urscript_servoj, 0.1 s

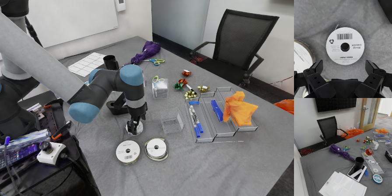R joints -229 -60 112 -141 -90 190, 465 -333 43, 0 0 -100, 86 52 0, 85. Camera 273 -731 613, 39 63 -67, 82 -57 -6
servoj([-3.9999, -1.0514, 1.9463, -2.4658, -1.5691, 3.3123])
rq_move(1)

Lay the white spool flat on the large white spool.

servoj([-3.9956, -1.0320, 1.9505, -2.4907, -1.5693, 3.3175])
